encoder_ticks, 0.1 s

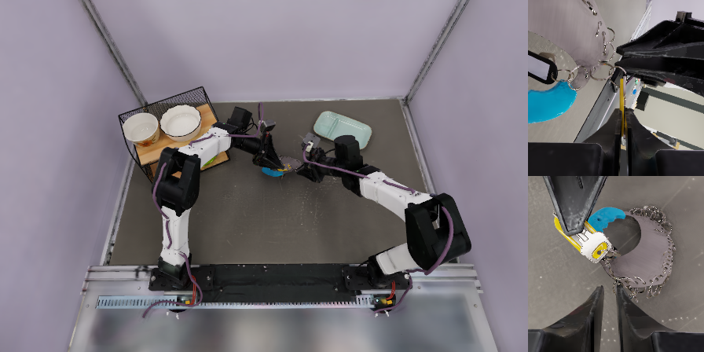R joints 21 83 45 6 -36 -20, 323 -79 128, 40 80 -44, 89 -46 -2, 13. L joints -24 120 91 -33 63 -31, 331 -13 145, -17 -90 -40, -6 -39 92, 4. Camera -165 16 960, 49 3 -87, 0 -100 -3
2291,2990,2555,2111,1635,1815,13,1777,3411,3079,1673,2768,1696,4

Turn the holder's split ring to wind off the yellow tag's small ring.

2224,2989,2588,2055,1568,1757,14,1761,3462,3161,1674,2755,1656,0
